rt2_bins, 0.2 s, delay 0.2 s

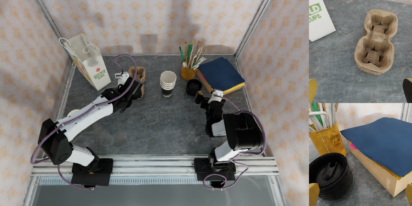R 363 -310 103, 96 -12 -24, -16 -98 -14, 93. L 332 134 205, 74 13 -66, 18 -98 1, 92. Camera -176 -15 970, 49 1 -87, 0 -100 -1

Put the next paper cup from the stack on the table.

0 128 128 128 128 128 128 0 135 111 128 129 129 107 1
